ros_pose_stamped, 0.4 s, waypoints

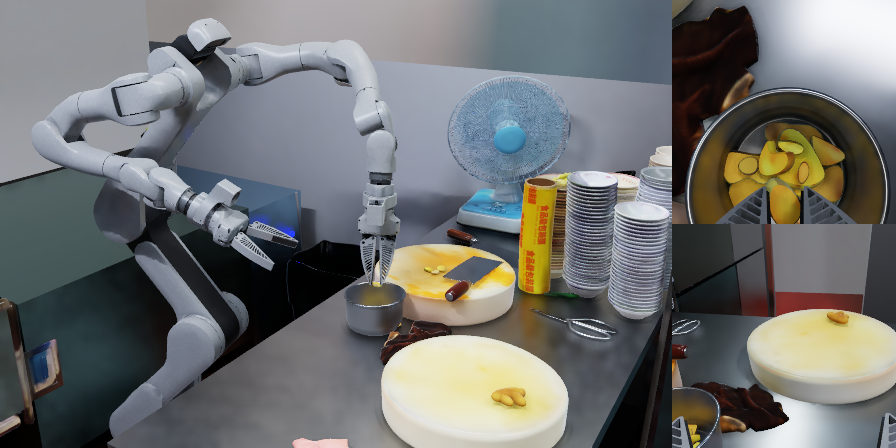R 335 -255 238, 93 1 -38, 0 -100 -3, 119. L 508 -72 124, 4 -20 -98, -98 -18 0, 19. Camera 992 -1659 875, -33 88 -34, 94 35 0
right_pose: {position: {x: 0.3351, y: -0.2553, z: 0.2382}, orientation: {x: -0.830, y: 0.008, z: -0.557, w: 0.010}}
right_gripper: {position: 0.1188}
left_pose: {position: {x: 0.5081, y: -0.0719, z: 0.1244}, orientation: {x: 0.764, y: -0.637, z: 0.080, w: 0.065}}
left_gripper: {position: 0.0190}

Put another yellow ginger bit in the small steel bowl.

left_pose: {position: {x: 0.4987, y: -0.1025, z: 0.0612}, orientation: {x: 0.762, y: -0.639, z: 0.079, w: 0.068}}
left_gripper: {position: 0.0000}
